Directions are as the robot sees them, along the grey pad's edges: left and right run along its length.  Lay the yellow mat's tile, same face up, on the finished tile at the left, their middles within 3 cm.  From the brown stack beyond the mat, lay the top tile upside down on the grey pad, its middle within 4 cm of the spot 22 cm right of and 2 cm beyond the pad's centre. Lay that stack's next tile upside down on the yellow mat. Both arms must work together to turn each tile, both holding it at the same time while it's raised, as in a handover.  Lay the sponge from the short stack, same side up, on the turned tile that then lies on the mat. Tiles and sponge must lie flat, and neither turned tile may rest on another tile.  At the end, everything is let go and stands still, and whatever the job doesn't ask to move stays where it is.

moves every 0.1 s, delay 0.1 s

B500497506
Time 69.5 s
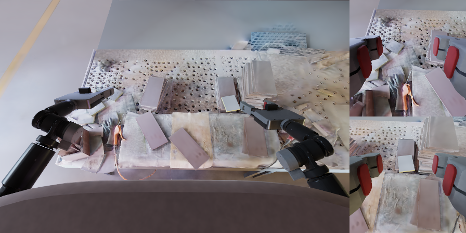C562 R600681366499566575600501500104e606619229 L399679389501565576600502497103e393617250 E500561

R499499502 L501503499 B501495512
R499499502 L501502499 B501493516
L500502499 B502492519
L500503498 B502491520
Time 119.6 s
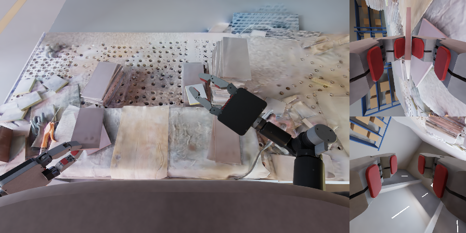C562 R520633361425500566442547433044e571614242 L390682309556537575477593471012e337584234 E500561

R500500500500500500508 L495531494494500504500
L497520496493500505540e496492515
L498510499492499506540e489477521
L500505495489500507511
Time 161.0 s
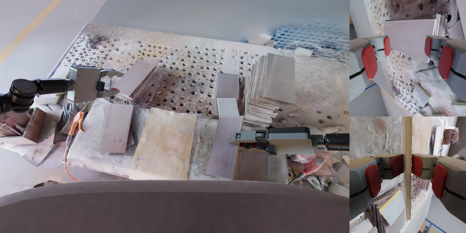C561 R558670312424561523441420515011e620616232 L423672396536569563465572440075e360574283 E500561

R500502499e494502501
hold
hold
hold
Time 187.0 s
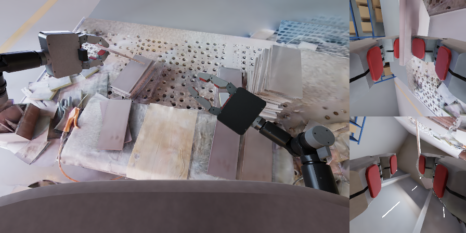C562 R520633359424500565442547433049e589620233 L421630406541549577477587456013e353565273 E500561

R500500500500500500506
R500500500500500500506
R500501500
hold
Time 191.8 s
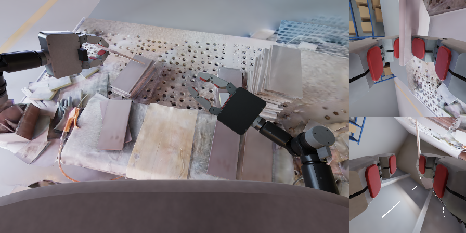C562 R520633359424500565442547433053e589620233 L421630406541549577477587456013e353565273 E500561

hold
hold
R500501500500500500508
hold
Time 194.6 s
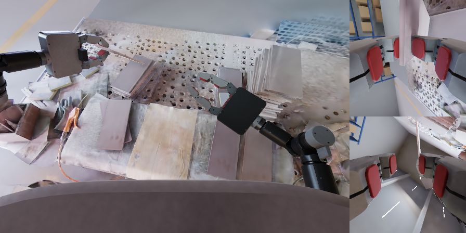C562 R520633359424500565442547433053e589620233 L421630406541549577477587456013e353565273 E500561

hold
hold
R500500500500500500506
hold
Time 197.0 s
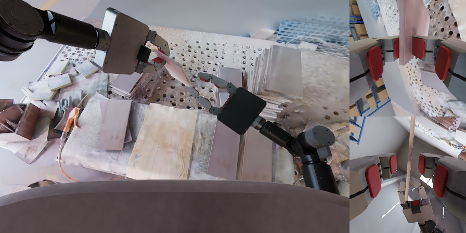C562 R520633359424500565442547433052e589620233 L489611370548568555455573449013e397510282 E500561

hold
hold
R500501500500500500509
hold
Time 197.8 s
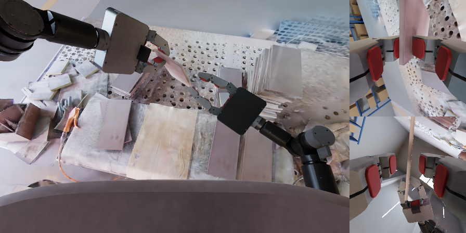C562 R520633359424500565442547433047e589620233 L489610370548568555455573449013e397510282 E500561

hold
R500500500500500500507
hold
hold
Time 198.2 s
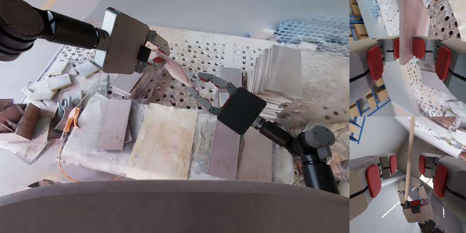C562 R520633359424500565442547433048e589620233 L489610370548568555455573449013e397510282 E500561

R500500500500500500505
R500500500500500500505
hold
hold
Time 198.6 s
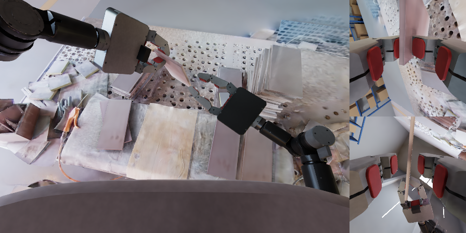C562 R520633359424500565442547433046e589620233 L489610370548568555455573449013e397510282 E500561

R500500500500500500508
hold
hold
R500500500500500500505
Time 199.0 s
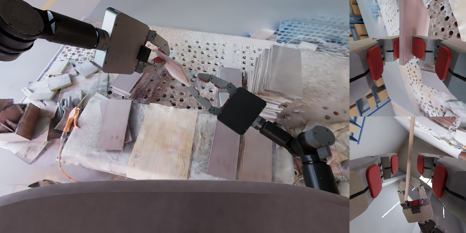C562 R520633359424500565442547433048e589620233 L489610370548568555455573449013e397510282 E500561

R500500500500500500506
hold
hold
R500500500500500500507
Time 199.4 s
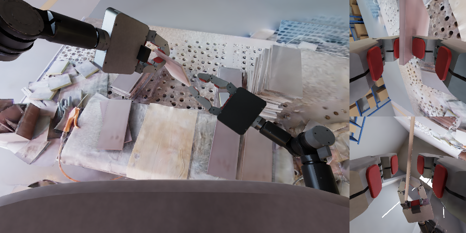C562 R520633359424500565442547433050e589620233 L489610370548568555455573449013e397510282 E500561

hold
hold
R501501500500500500505
R501501500500500500506
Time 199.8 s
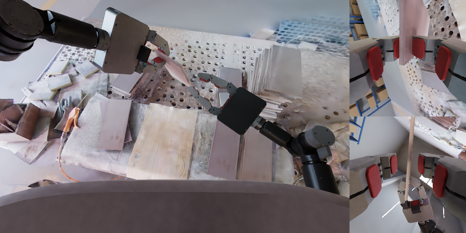C562 R520633359424500565442547433054e589620233 L489610370548568555455573449013e397510282 E500561

hold
hold
R500500500500500500507
hold
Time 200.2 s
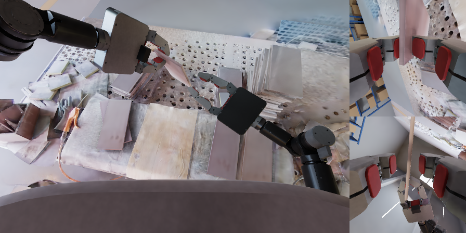C562 R520633359424500565443547433053e589620233 L489610370548568555455573449013e397510282 E500561

hold
hold
R500500500500501500509
hold
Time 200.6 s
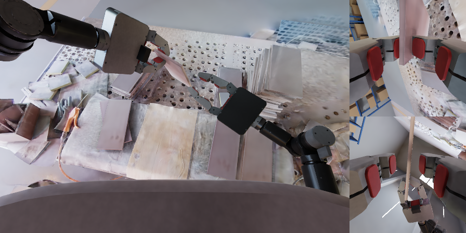C562 R520633359424500565442547433053e589620233 L489610370548568555455573449013e397510282 E500561

hold
R500500500500500500506
R500500500500500500505
hold
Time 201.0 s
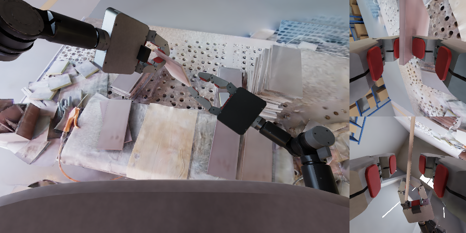C562 R520633359424500565442547433047e589620233 L489610370548568555455573449013e397510282 E500561

hold
R500500500500500500506
hold
hold
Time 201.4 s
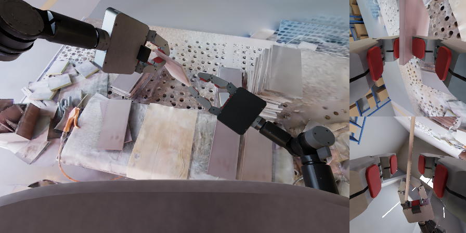C562 R520633359424500565442547433048e589620233 L489610370548568555455573449013e397510282 E500561

R500501500500500500507
hold
hold
hold
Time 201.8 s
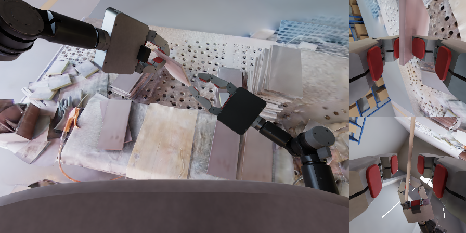C562 R520633359424500565442547433048e589620233 L489610370548568555455573449013e397510282 E500561

R500500500500500500506
hold
hold
R500500500500500500507
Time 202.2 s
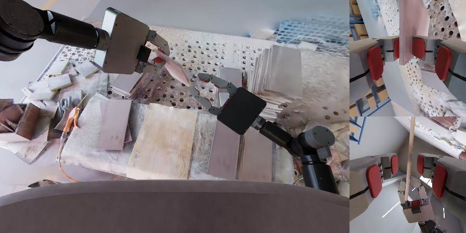C562 R520633359424500565442547433049e589620233 L489610370548568555455573449013e397510282 E500561

hold
hold
hold
R500500500500500500507
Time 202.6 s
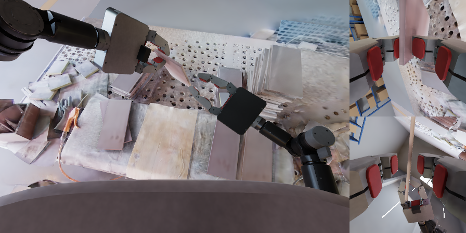C562 R520633359424500565442547433054e590620234 L489610370548568555455573449013e397510282 E500561

R496505505500498503500
R491510510499496506500
R488508514499497505496
R484505516500498504491
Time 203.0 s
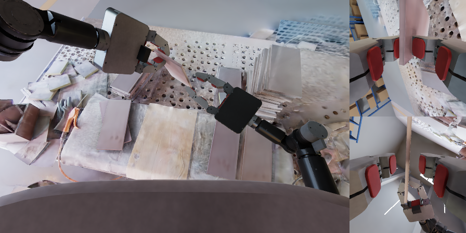C562 R517635361422496563442544431050e591619240 L489610370548568555455573449013e397510282 E500561

R479501518
R475498521
R481496516500500500478
R487497510500500500472
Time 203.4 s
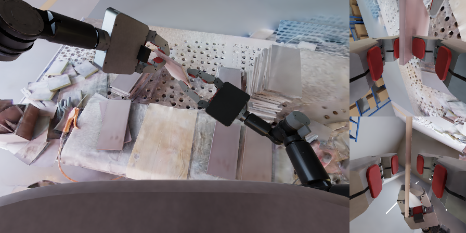C562 R508635370422494562442542430017e589616251 L489610370548568555455573449013e397510282 E500561

R492499505
R497499503500500500508
R498499502
R498500501
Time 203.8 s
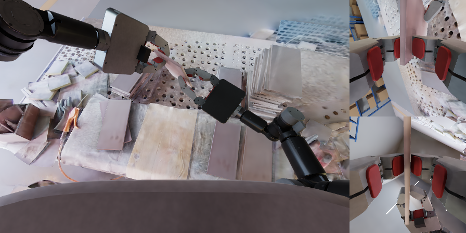C562 R506635371422494562442542430010e588615253 L489611370548568555455573449013e397510282 E500561

R499500500500500500506e506501501
Re506501501
hold
hold
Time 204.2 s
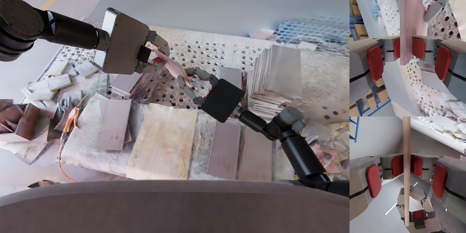C562 R505636372422495562442542430011e589615253 L489611370548568555455573449013e397510282 E500561

R499500501 L500499500500500500540
L500499500500500500540
L499499499500500500516
R499500501 L498498498
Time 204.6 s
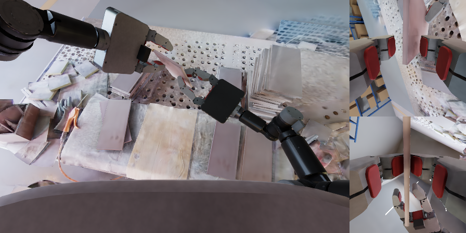C562 R505636372421495562442542430011e589615253 L489610370548568555455574450054e397509281 E500561

R503500498497499501500 L492490495500500501521
R508500494495499501500 L485481492500500500523
R515501486490498502500 L478477493501500500506
R521502480486496504500 L472480492
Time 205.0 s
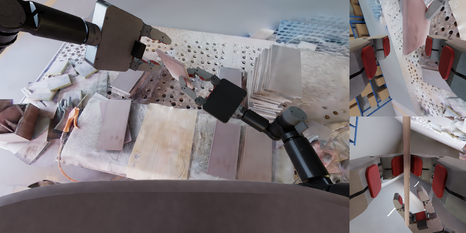C562 R507635370421497561442535426011e592617251 L485604368549567556455574450075e393506278 E500561

R527503475483496505500 L470489498500498500500
R532504472479496505500 L469499504500497500500
R533502468476494506500e540501487 L465505508500495500500
R535504468474494506500e543496494 L463507511500494499500
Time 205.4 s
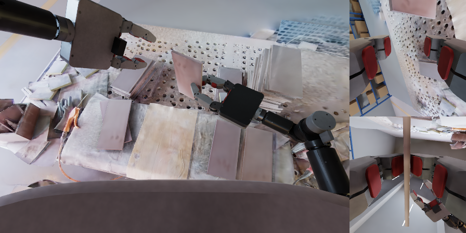C562 R520636359417507555446506416011e602619243 L472601367547568557457574448074e384503273 E500561

R535503468473493507500 L460510514500493499500
R535502469472494507500 L459512516500491500500
R531502472473494507500 L462512516500491500500
R527502473473494507500 L463512516500491500500
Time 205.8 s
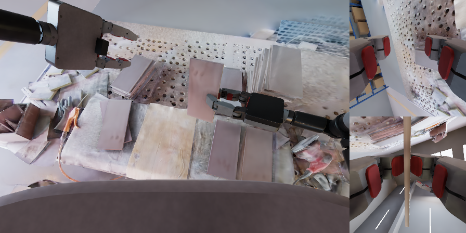C562 R535637342409518538458459419011e620615244 L454606375539567563464574443076e376506273 E500561

R520504478474494506500 L468511515500492500500
R513504483476494507500 L473509513500493500500
R497506486476503502500 L481507509500495500500
R482510488476510495500 L489505506500497500500
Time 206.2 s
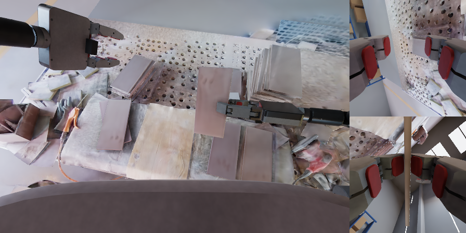C562 R540639335406522526466430437011e628611248 L442609380533567566470574440074e373508273 E500561

R460513482476511493500 L495503503
R446521482474513493500
R434523482474513493500e450523496
R427523482474512494500e429522507
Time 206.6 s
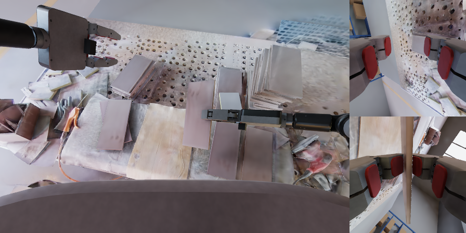C562 R524649327415544529449417477011e622615240 L441610381532567567471574440075e373509274 E500561

R427520483476511496500e424514512
R434516488480509496500
R453512493486506497500
R470509496492504498500
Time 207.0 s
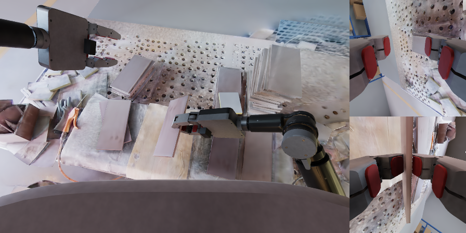C562 R496658321423559525442420514011e595621244 L440610381531567567471574440076e373509274 E500561

R484504498496502499500
R495500499
R499499500
hold
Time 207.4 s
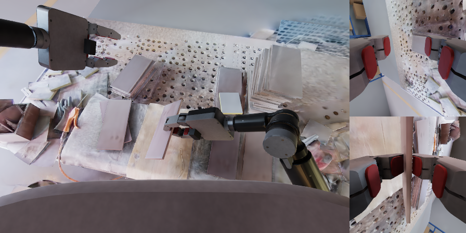C562 R491660320425562523441422520011e588620245 L440610381532567567471574440073e373509274 E500561

hold
hold
hold
hold
